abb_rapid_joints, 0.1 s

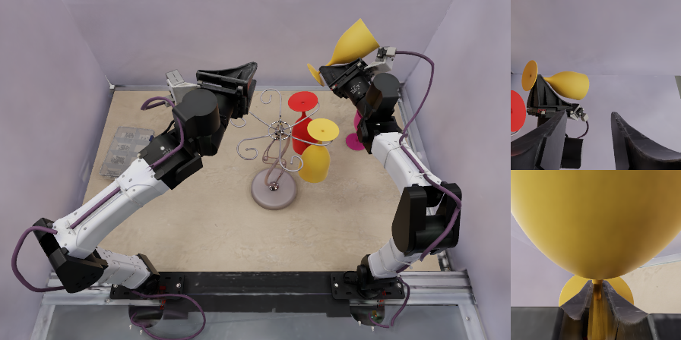R joints 5 92 70 26 -18 49, 498 -184 345, 92 39 6, 30 -60 -74, 9. L joints -49 80 88 -11 -35 -91, 336 18 482, 97 -24 -1, 1 -1 100, 40. Camera -165 5 968, 49 0 -87, 0 -100 0
T_ROB_R: MoveAbsJ [4.6,92.2,69.7,25.5,-17.9,48.6], vmax, fine, tool0;
T_ROB_R: g_MoveTo 8.7;
T_ROB_L: MoveAbsJ [-49.1,79.5,88.3,-11.0,-35.0,-91.0], vmax, fine, tool0;
T_ROB_L: g_MoveTo 40.3;

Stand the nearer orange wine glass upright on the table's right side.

T_ROB_R: MoveAbsJ [2.1,98.5,59.0,45.6,-26.1,28.1], vmax, fine, tool0;
T_ROB_R: g_MoveTo 0.0;
T_ROB_L: MoveAbsJ [-48.9,78.8,86.8,-10.7,-35.2,-91.1], vmax, fine, tool0;
